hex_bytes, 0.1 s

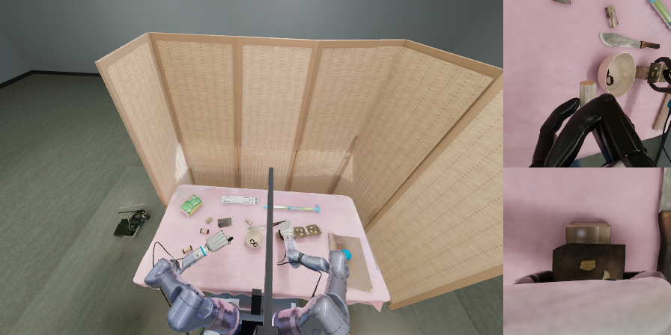R 240 1191 565, 1 100 0, -17 0 99, 73, tips -13 82 129, -22 142 139, -28 80 91, -40 81 72, -56 80 65. L -115 1106 490, 56 81 18, 78 -58 22, 20, tips 28 95 108, 52 117 129, 42 81 77, 52 80 59, 66 80 48. Camera 1233, 1 72 70, 100 -2 0

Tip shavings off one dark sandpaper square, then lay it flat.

80980679480080080073B800800800800800800800800800800800800800800800800800800800800800FFF800800800800800800800800800800800800800800800
